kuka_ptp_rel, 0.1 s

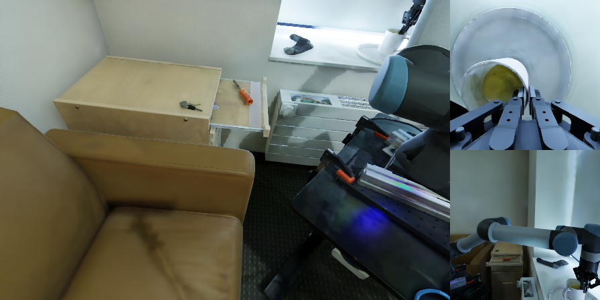R joints -257 -26 28 -88 -88 -57, 329 -804 156, 2 8 -100, -35 -93 -8, 6. Camera 121 629 469, 47 -51 -72, -69 -72 6

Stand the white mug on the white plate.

PTP_REL {A1 -0.01, A2 -0.07, A3 0.30, A4 -0.23, A5 0.00, A6 -0.01}
GRIP(0.1)
